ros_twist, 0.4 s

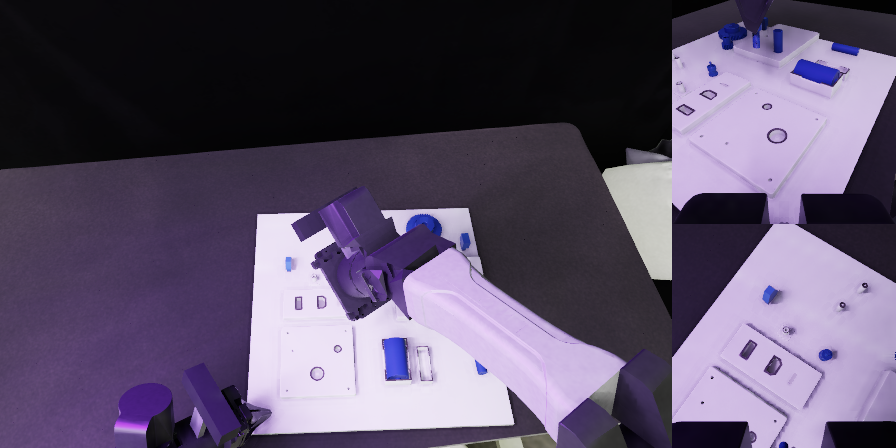R 357 -54 107, 44 24 -86, 48 -88 1, 9. L 244 89 17, 45 -80 -39, -87 -49 0, 0. Camera 14 7 814, 57 -6 -82, -11 -99 0

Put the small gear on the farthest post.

right_twist: {linear: {x: -0.020, y: 0.044, z: -0.077}, angular: {x: 0.00, y: 0.03, z: 0.12}}
right_gripper: {position: 0.000}
left_twist: {linear: {x: 0.000, y: -0.001, z: 0.000}, angular: {x: 0.00, y: 0.00, z: 0.00}}
left_gripper: {position: 0.000}
